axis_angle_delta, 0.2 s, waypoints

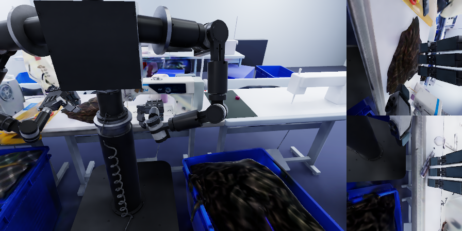R 152 -143 23, -15 7 -99, -75 64 16, 85, tips -110 -52 139, -139 -148 132, -113 -166 130, -88 -186 128. L 232 264 120, 31 -43 -85, 90 42 11, 48, tips -110 61 134, -113 118 134, -87 136 133, -65 157 126. Camera -812 -185 621, 87 -10 -49, -11 -99 0

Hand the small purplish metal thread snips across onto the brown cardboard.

right position: 0.0 -0.5 -0.2; rotation: -0.81 0.08 -0.59 1.7; gripper: 8.5; thumb: 0.0 0.0 0.0; index: 0.0 0.0 0.0; middle: 0.0 0.0 0.0
left gripper: 4.7; thumb: 0.0 0.0 0.0; index: 0.0 0.0 0.0; middle: 0.0 0.0 0.0; ring: 0.0 0.0 0.0
